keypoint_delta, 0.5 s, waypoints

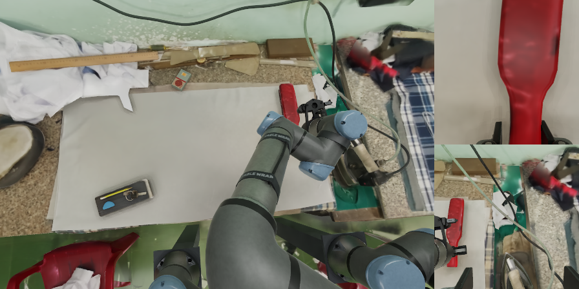R 545 415 152, -3 87 50, 100 -1 7, 88. L 341 808 221, -5 98 18, 98 1 21, 38. Camera 850, 4 98 21, 100 -4 0

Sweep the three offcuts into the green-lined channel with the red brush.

L485507494467499493540501508
